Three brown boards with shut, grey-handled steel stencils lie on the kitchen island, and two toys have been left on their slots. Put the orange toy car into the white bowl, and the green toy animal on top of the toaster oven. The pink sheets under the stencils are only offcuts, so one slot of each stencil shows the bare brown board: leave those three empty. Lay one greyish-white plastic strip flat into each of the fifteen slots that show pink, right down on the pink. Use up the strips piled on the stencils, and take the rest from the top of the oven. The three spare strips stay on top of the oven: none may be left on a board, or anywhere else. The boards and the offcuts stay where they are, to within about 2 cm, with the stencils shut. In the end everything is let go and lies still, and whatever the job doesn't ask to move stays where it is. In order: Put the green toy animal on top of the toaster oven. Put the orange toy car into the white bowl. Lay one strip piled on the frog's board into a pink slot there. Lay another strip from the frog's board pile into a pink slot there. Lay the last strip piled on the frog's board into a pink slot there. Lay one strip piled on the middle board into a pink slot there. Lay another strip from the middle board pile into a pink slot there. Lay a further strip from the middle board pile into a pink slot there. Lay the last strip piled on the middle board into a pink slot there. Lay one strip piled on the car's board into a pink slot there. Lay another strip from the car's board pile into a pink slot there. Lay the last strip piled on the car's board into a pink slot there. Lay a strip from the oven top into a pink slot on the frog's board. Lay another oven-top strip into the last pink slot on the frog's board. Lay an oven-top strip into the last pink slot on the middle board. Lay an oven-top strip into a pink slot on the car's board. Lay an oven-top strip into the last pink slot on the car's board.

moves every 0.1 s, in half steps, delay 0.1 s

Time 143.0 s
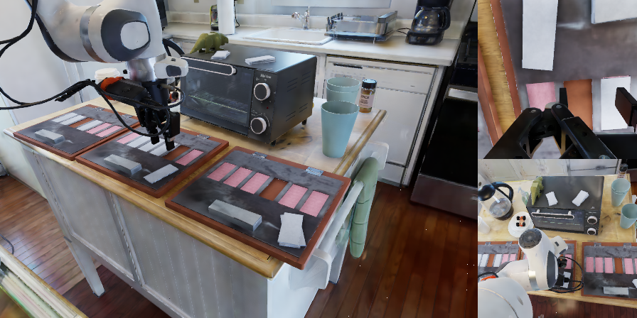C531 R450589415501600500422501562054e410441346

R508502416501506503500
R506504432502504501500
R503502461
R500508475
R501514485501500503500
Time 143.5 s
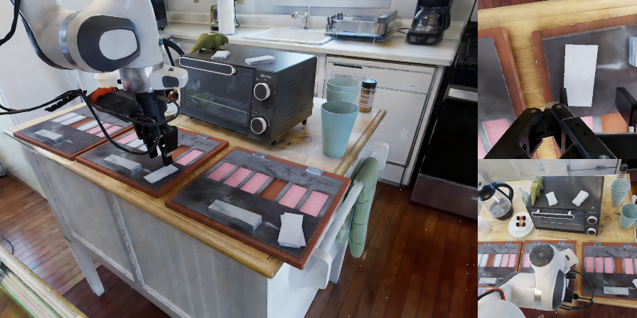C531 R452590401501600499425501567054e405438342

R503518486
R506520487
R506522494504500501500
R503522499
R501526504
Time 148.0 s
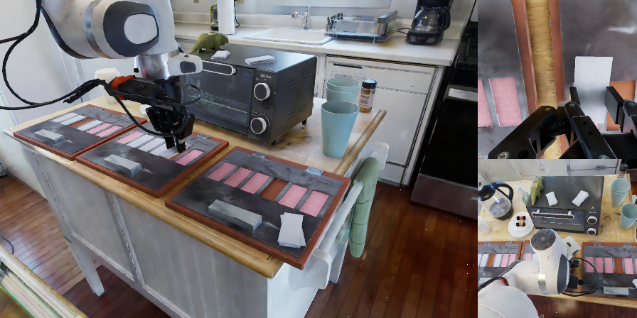C531 R461586409503600498419504559033e409440343

R524532542504490508490
R518536534504492506490
R517538529504492506490
R516536529504494506490
R516532529505496504490
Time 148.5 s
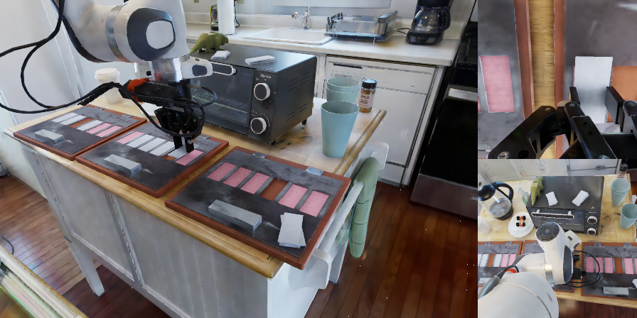C531 R464590413502600498416503554033e417443345

R514528528505498504490
R511528525505498504490
R507528522505500504490
R508528520
R507524517506500502490
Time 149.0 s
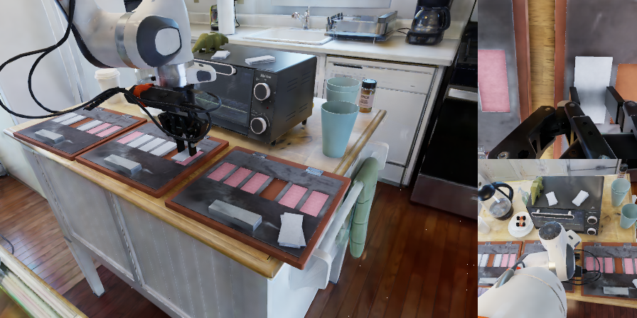C531 R465593415501600497415502552033e421446346

R508520520506500502490
R508516520506500502490
R508512520508500503490
R506512519508502503490
R507512517508502503490
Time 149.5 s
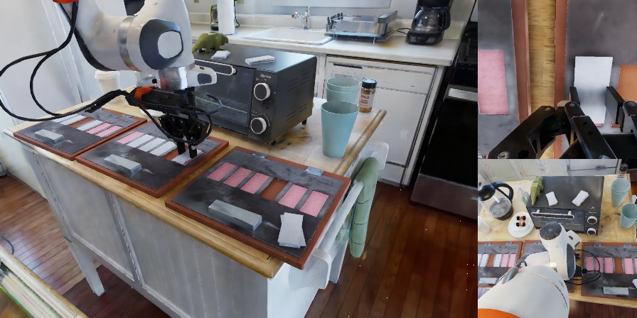C531 R465594415501600497415502552033e422447347

R505512516506500502490
R504510512
R502506507
hold
hold
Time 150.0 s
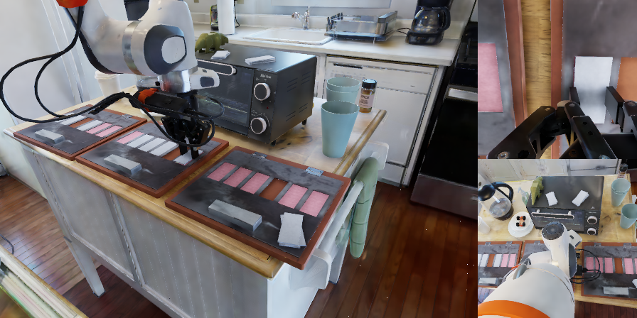C531 R466596417500600500415500553033e425448347

R501496498
R501496496
R501496496
R501496496
R501496496
R501496496
R501496496
R501496496
R501498498500500500514
R501498498500500500511
R501498498500500500511
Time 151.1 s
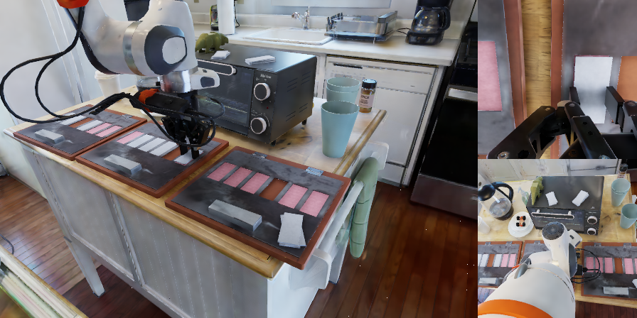C531 R466596417500600500415500552036e425448347

R499498497500500500505
hold
hold
hold
hold
hold
R496500499
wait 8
R500500500500500500487
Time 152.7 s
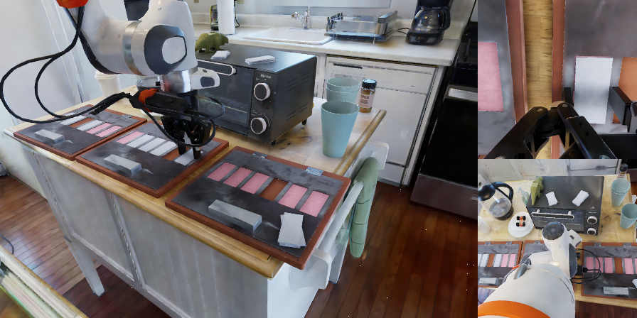C531 R466596417500600500415500552045e425448347

R500502500500502500487
R500502500500502500490
hold
hold
hold
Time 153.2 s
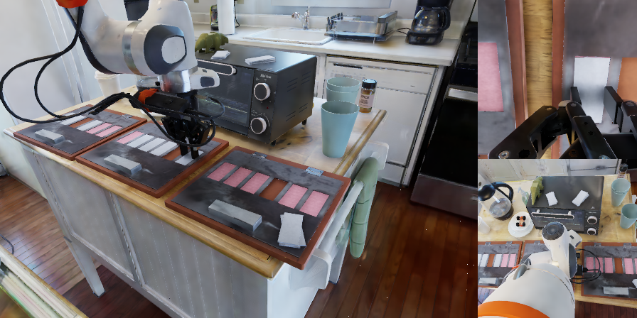C531 R466596417500600500415500552031e425448347

R500504500
R500508500
R500508500
R500506500
R502506501
R502506501
R501506503
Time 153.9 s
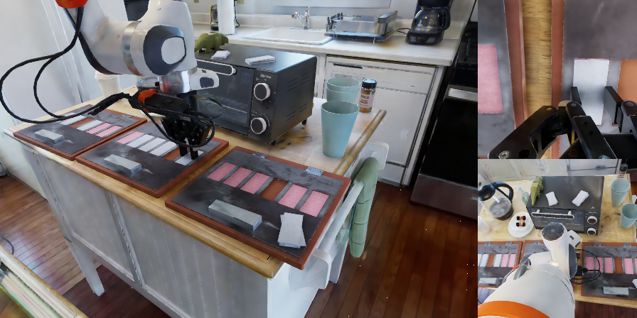C531 R466596417500600499415500553031e425448347

R501504503
R501504503
R499504502
R499504502
R499504502
R499504502
R499504502
R499504502
R499488502500498500535
R500470500500498500535
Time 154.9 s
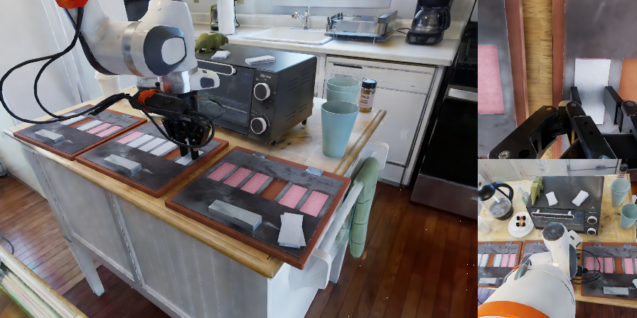C531 R466596417500600500415500553033e424448347

R516450478500492500532
R532432456500488500524
R547434430500482500515
R553446408496478501506
R551464401496476501500
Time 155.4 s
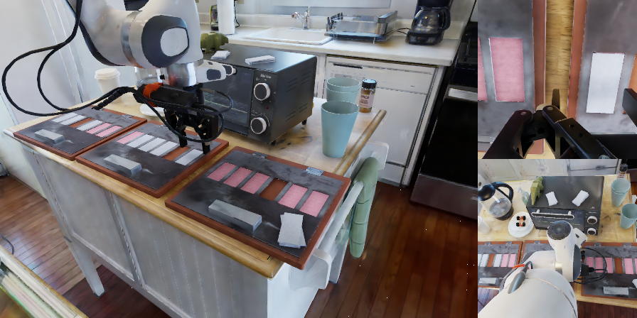C531 R472591413501600502413500550067e422446343

R546478404495474502500
R544484409497474503500
R542486413497474503500
R546484416499474504500
R546484416499474504500
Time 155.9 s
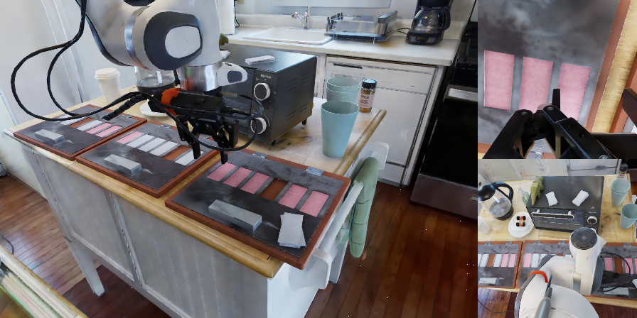C531 R483589396501600501407501538066e421444337

R548484415499474504500
R550484416499474504500
R554484417499474504500
R558484418499474504500
R558486423499476504500
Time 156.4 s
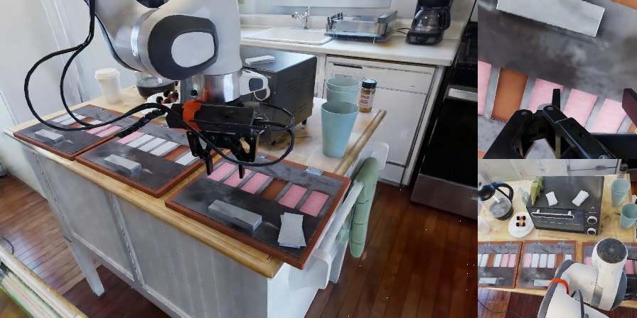C531 R492589380501600500403501525066e422444331

R553488431499480504500
R543490447501484504500
R538496458501488504500
R533498467500490506500
R529500470500492506500
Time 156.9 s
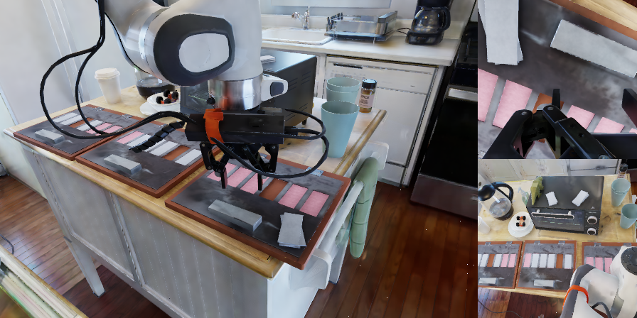C531 R500588368502600500402502517066e423444327

R527500476500494506500
R524500479501494504500
R524500481501494504500
R520504484501494504500
R518508485501494504500
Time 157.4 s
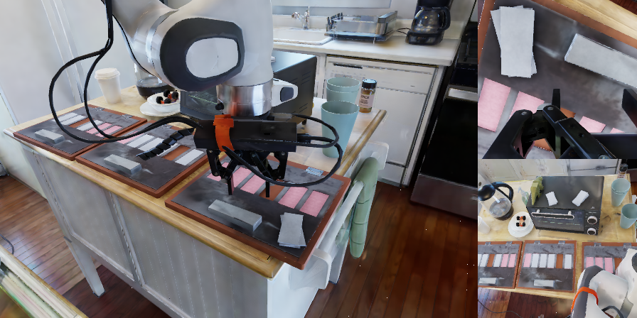C531 R504588364502600500401502517066e425445325

R517512487501494504500
R517510489501494504500
R515504493501494504500
R516500495499494502500
R514498496499492502500
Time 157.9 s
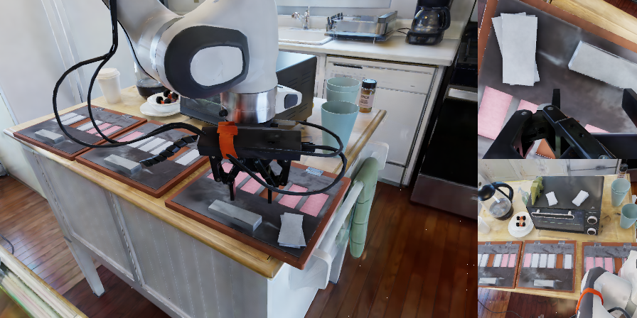C531 R504590363501600500401501517066e426446324

R514496496499494502500
R511496498499494502500
R510498497
R505498498
hold
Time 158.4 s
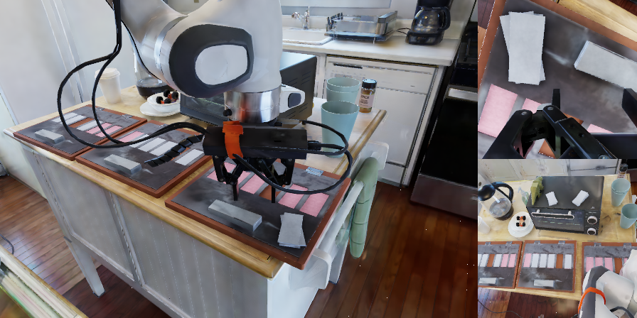C531 R506590362501600500401501515066e427447324

hold
R499500504
R497498503
hold
hold
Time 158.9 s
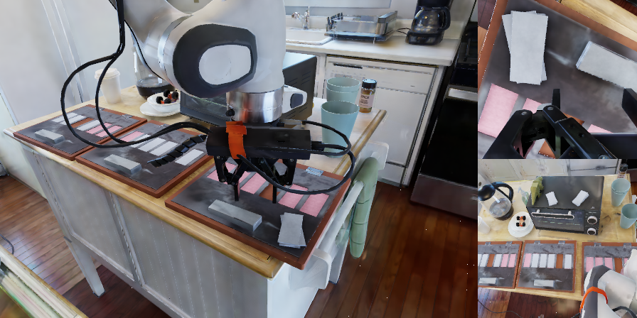C531 R506590362500600500401500514066e428447323

hold
hold
R504500493500504500492
R510500489500510500492
R528500474500514500494
R545500462500516500500
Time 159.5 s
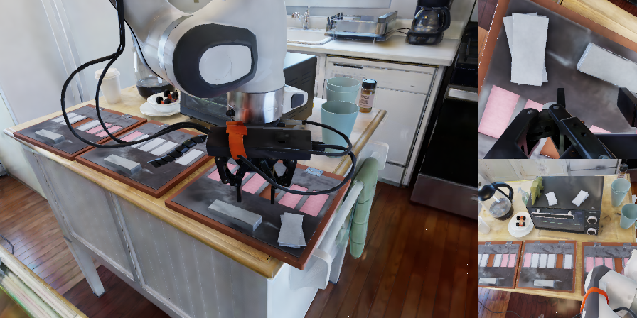C531 R507590361500600500401500515058e428447323

R556504454500518500500
R558508454502518501500
R554510459502516501500
R538510475502510501500
R531516483501510503500
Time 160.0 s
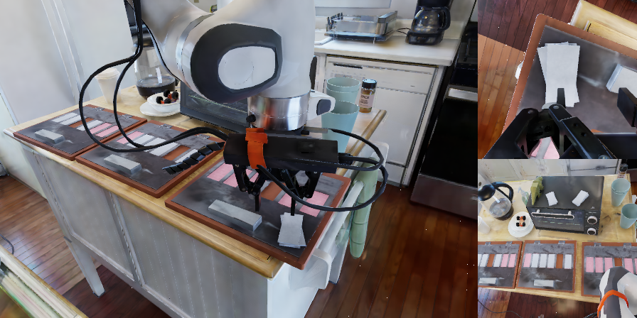C531 R515589353501600500403501523058e430449320

R525518488499508502500
R524520487499508502500
R522520486500508500500
R519520487500508500500
R516518491498506499500
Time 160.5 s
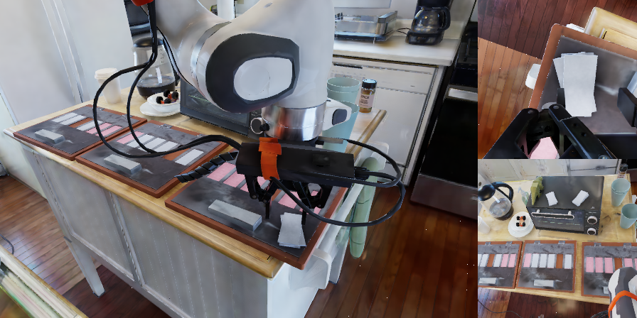C531 R519592350500600501403499526058e433452318

R514518496
R511522499
R508522501
R508518503
R508512503
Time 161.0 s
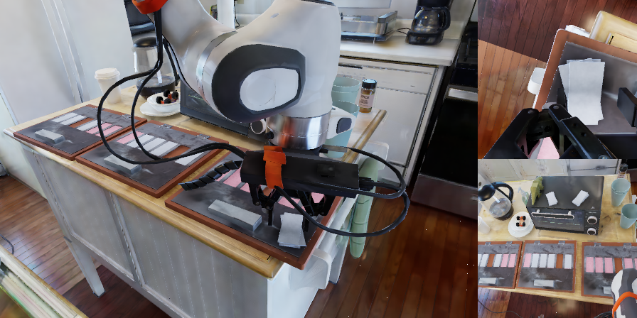C531 R520594349499600501404499527058e435454317

R509508505
R509506503
R509506505
R507504504
R504504501
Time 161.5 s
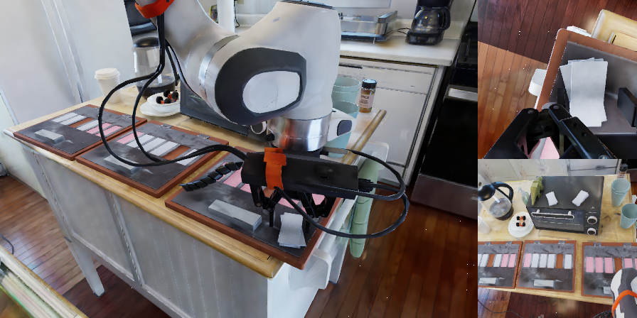C531 R520595349499600500404499528058e436454318

hold
hold
hold
hold
hold
R498500499500500500471
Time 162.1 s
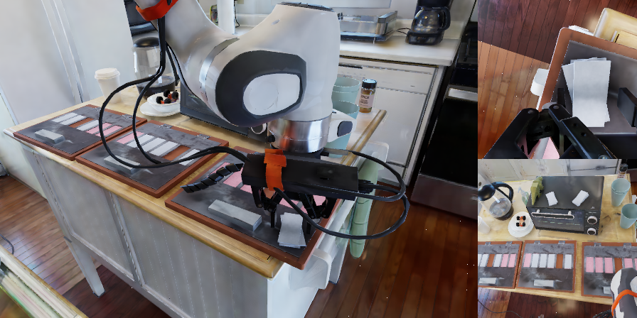C531 R521596349500600500404500529058e437455319

R498500499500500500471
R498500499500500500473
R498500499502500501483
R498500499502500501492
hold
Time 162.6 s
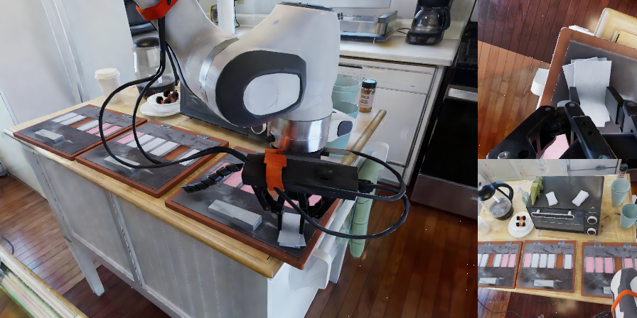C531 R521596349500600500404500528033e436455319

hold
R497486501502502501467
R497474503502502501467
R487458525502508501467
R479444550500514500490
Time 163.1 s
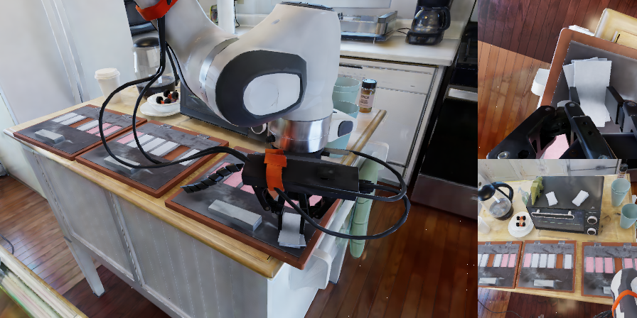C531 R521595349500600500404500529033e436454319

R467446573499518502490
R452452585497520503490
R442466590496522505490
R439476591496522505490
R439482587496522505490
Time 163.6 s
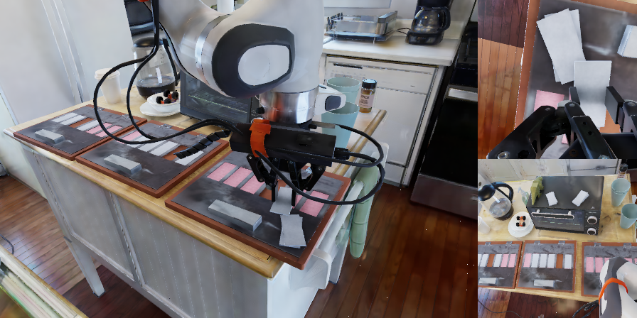C531 R519590363502600501408501538033e434452323

R441486586497522503490
R446490579497522503490
R451492568497520503490
R458494555497518503490
R466504537497514503490
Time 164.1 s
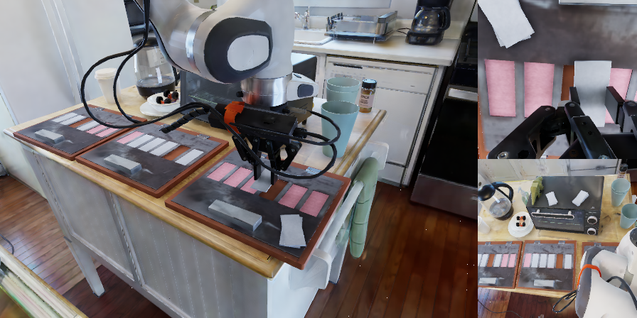C531 R511590380501600501413500549033e433452330

R473512524497510501490
R478518514497508501490
R484520509497506501490
R489520509
R491516508
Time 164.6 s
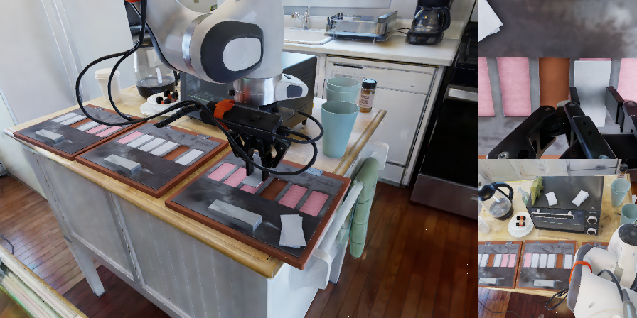C531 R508592385500600501416499554033e434452333

R494516504
R497518503
R497518501
R497514501
R499508502
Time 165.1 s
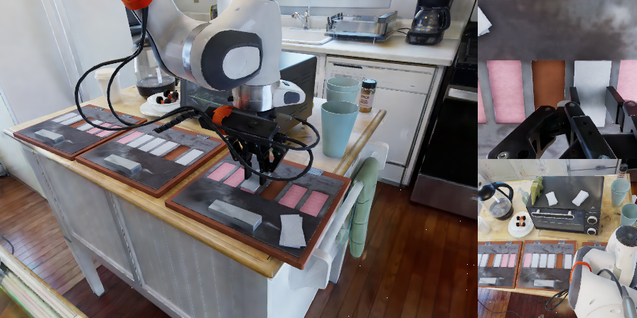C531 R507595386499600501416499554033e435453333

hold
hold
hold
hold
hold
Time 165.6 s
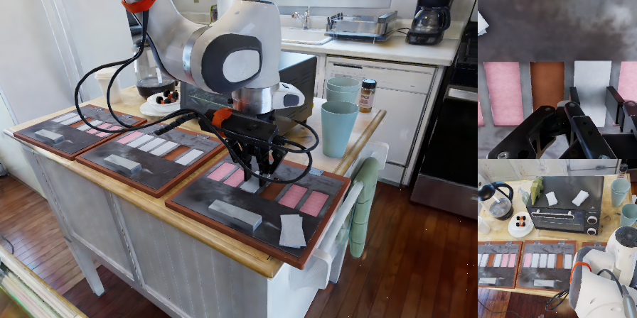C531 R507596386499600501416499554033e436454333

R499498502
R499498502
hold
hold
hold
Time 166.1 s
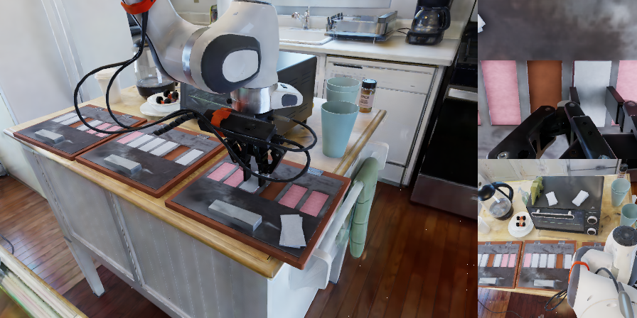C531 R506597387500600500416500554033e436454334

hold
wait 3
R501498498500500500514
R499498497500500500511
R499498497500500500511
R499500497500500500506
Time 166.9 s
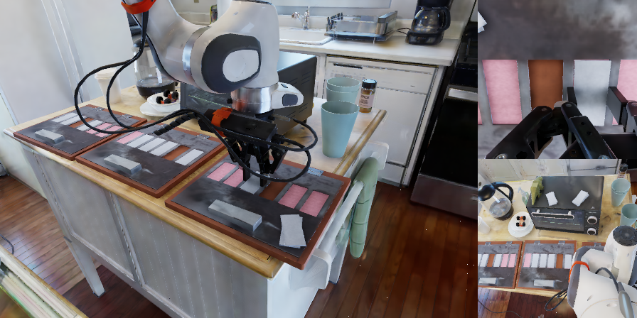C531 R507596387500600500416500554042e436454334

hold
hold
hold
R498502499500500500487
R498502499500500500487
R498502499500500500489
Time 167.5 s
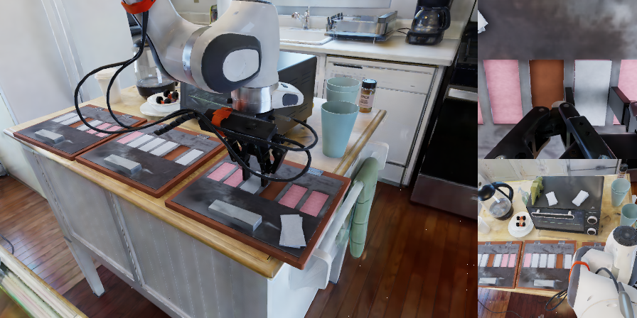C531 R507596387500600500416500554038e436454334

hold
R498504499
R498506499
R498506499
R497506501
R497504501
R499504504
R499504504
R499504504
R499504502
R499504502
R499504502
R499504502
R499504502
R499504502
R499504502
R499490502500498500522
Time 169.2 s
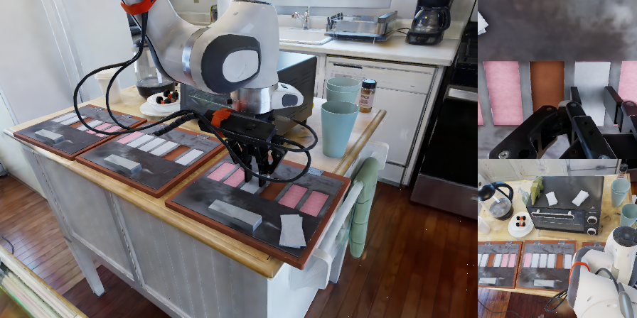C531 R507597386500600500416500554031e436454334

R500476500500496500522
R508456477500486500519
R518438453500476500511
R527436427499468502500
R529442404499466504500
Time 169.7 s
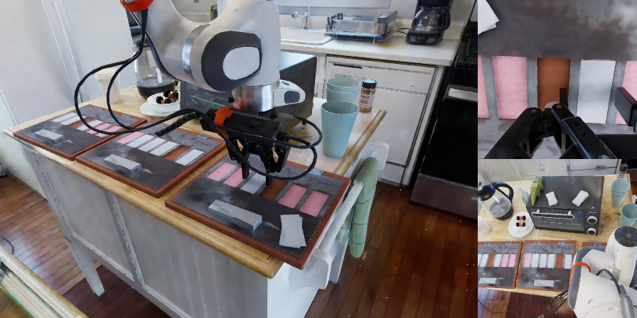C531 R508595386501600500414501551054e435453334

R515458425499474504500
R511470425500474506500
R508476427500470506500
R514478416500466506500
R521478408500464506500
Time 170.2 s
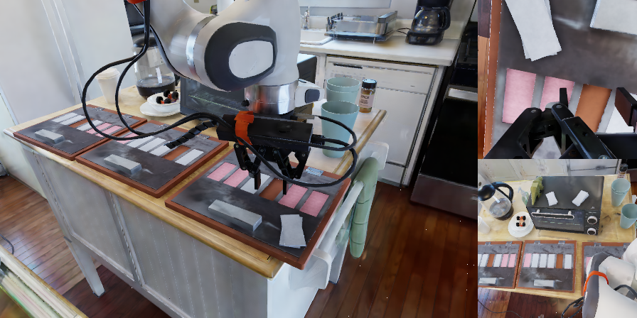C531 R515591370502600500406502534054e433451327

R521482408501464504500
R522486419501466504500
R518488434501470504500
R516498455501476504500
R513506468502482505500
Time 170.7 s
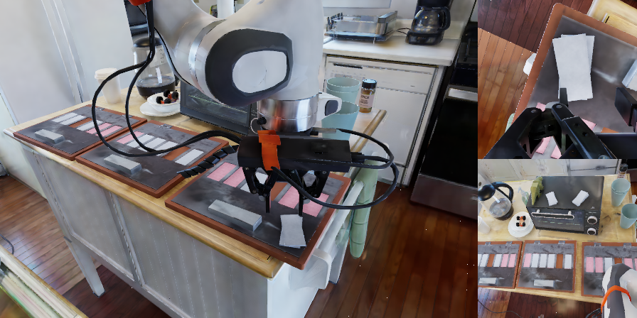C531 R519591354502600499402502517054e433452321

R512510477502486505500
R515510482501488504500
R518508483501490503500
R520504484502490501500
R520506486502492501500
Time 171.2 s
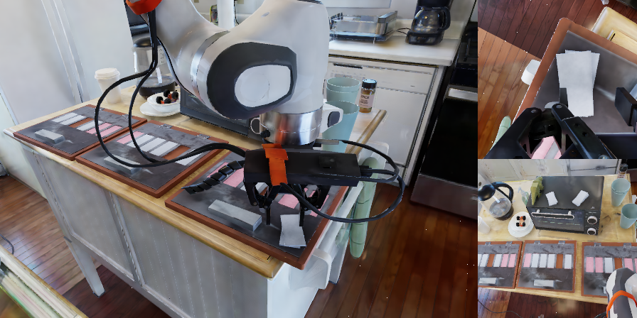C531 R518594351500600499401500512054e435453319

R521508488502494501500
R520510490
R522506493
R521500494
R519498494
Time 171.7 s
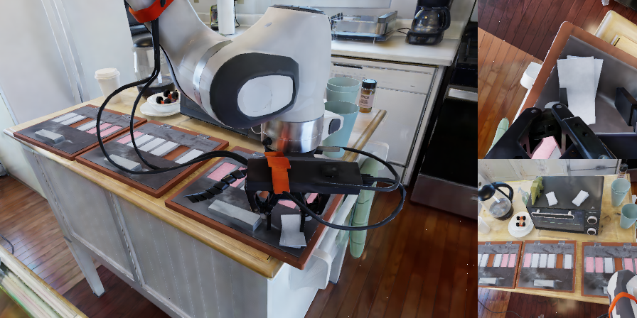C531 R519596350500600499401500511054e436454318

R517498493
R517498493
R516498495
R515498494
R510498495
R506496496
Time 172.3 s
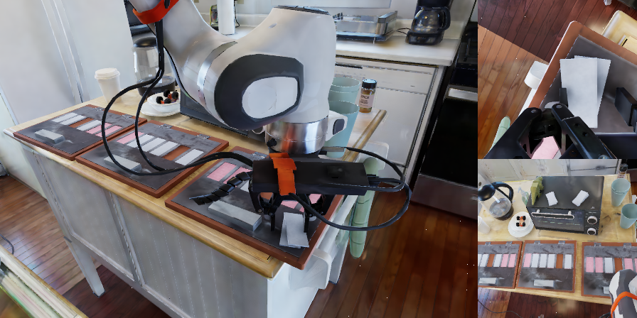C531 R521596350500600500400500510054e437455318

R501496498
R496494501
R495494502
R494494504
R495494502
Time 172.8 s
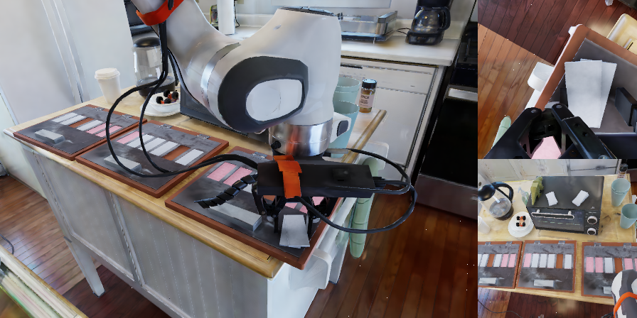C531 R522597349500600500400500509054e437456317

R496496501
R496496499
R496496499
R498496499
R498496499
R498496499
R503486497500496500500
R510474495500494500500
R512482496500492500500
R512494496500492500500
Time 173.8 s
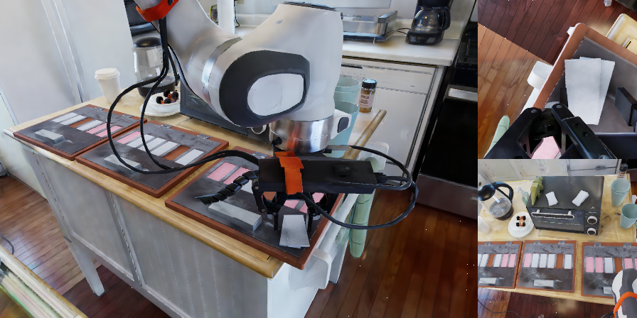C531 R522595349500600500400500508054e437455317

R507508498500494500500
R504518499502494501500
R504518499
R504518499
R506516500
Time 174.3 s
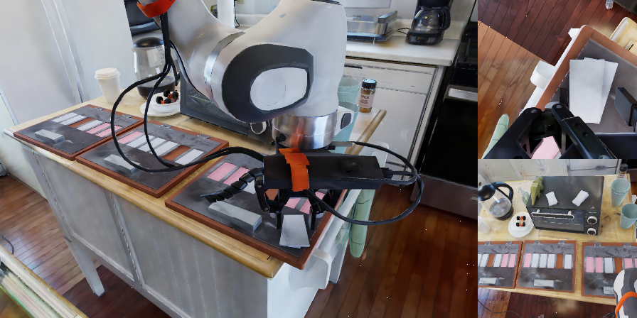C531 R523594348500600500400500505054e437455317

R506516500
R508512501
R508510501
R508506501
R506502502
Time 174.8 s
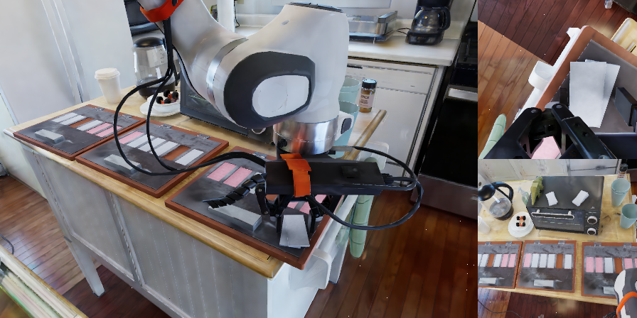C531 R523596348499600500400499504054e438456316

R504500501
hold
hold
hold
hold
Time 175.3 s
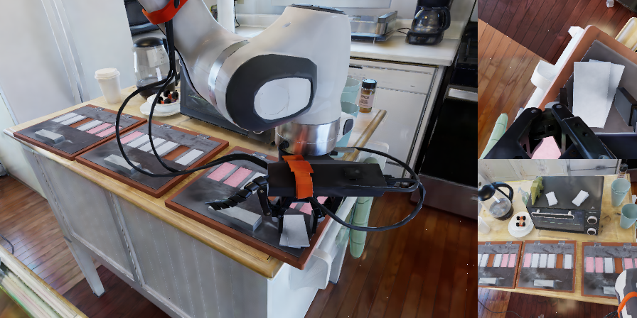C531 R523596348500600501400500504054e438457316

hold
R498500499498500499476
R498500499498500499476
R498500499498500499479
R498500499498500499488
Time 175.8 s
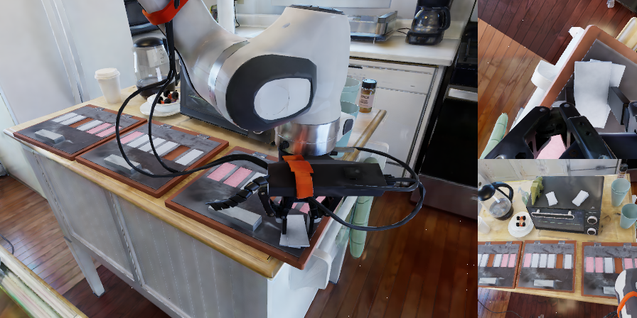C531 R524596348500600501400500504038e438457316

hold
hold
hold
hold
hold
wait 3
